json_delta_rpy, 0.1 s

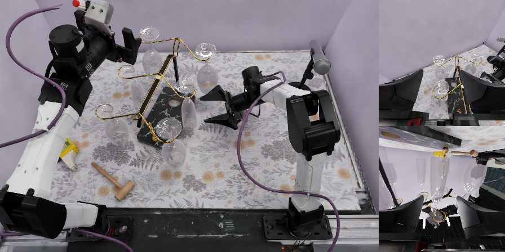R 354 -38 148, -10 89 -44, -98 -15 -9, 80. L 407 188 429, 91 -42 -4, -42 -90 -9, 92. Camera -190 3 940, 52 2 -85, 0 -100 -2

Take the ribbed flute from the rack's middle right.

{"right": {"position": {"x": 1.5, "y": 2.0, "z": -1.5}, "rotation": {"roll": 0.3, "pitch": 0.7, "yaw": 0.0}, "grip": 0.89}}
